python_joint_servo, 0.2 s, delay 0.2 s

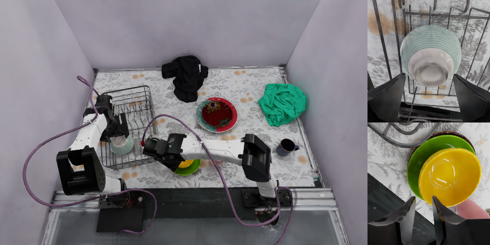R joints 76 113 96 -59 14 17, 131 76 106, 30 15 -94, 81 -56 17, 25. L joints 7 81 56 -50 -4 -7, 258 343 95, 27 10 -96, 27 -96 -3, 71. Camera -181 17 960, 51 2 -86, 0 -100 -3
right.servo_j([1.318, 1.979, 1.672, -1.028, 0.246, 0.300])
right.gripper.move(0.025)
left.servo_j([0.118, 1.410, 0.986, -0.864, -0.069, -0.130])
left.gripper.move(0.071)

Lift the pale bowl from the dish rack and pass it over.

right.servo_j([1.328, 1.967, 1.696, -1.047, 0.251, 0.318])
right.gripper.move(0.026)
left.servo_j([0.123, 1.422, 0.981, -0.848, -0.051, -0.115])
left.gripper.move(0.069)
